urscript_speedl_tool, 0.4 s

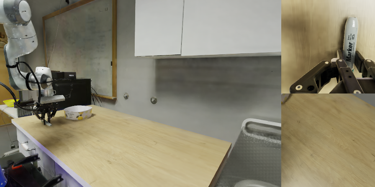R -590 346 952, 0 100 0, -62 0 -79, 21. Camera 361, 0 15 99, 100 -3 0

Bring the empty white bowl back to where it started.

speedl(in_tool([0.007, -0.031, -0.117, 0.04, 0.01, -0.17]), a=5)
rq_move(110)
